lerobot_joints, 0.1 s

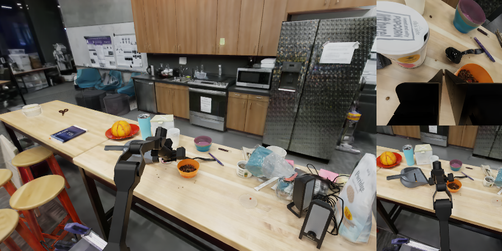R joints 19 133 109 -29 17 -6, 573 144 55, 64 -9 -76, 22 -93 29, 2. Camera -137 -335 660, 80 43 -42, 46 -89 -3
{"j1.pos": 19.0, "j2.pos": 133.2, "j3.pos": 108.9, "j4.pos": -28.6, "j5.pos": 17.1, "j6.pos": -5.6, "grip.pos": 3}

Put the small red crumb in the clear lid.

{"j1.pos": 20.0, "j2.pos": 126.8, "j3.pos": 100.1, "j4.pos": -26.1, "j5.pos": 17.8, "j6.pos": -2.6, "grip.pos": 0}
